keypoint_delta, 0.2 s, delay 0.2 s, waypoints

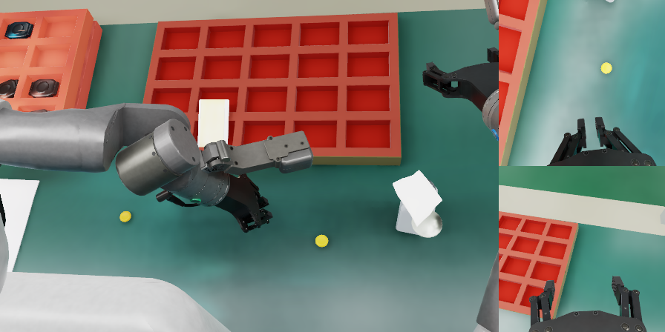R 174 650 437, -13 57 81, 99 -1 16, 72. L -107 782 301, 34 94 9, 26 -1 -96, 14. Camera 874, -15 89 43, 99 16 0

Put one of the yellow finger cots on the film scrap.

L393524532457512502451512490
